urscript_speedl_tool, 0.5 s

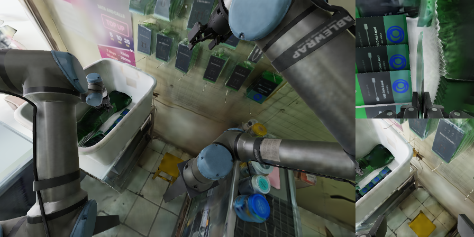R 129 227 515, -20 88 43, 92 2 40, 88. L -388 868 646, 0 100 0, -92 0 40, 9. Camera 663, 15 80 59, 98 -19 0

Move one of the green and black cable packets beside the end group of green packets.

speedl(in_tool([0.000, 0.000, 0.000, 0.00, 0.00, 0.00]), a=5) # right
rq_move(0) # right
speedl(in_tool([0.011, 0.011, 0.046, 0.00, 0.00, 0.00]), a=5) # left
rq_move(255) # left
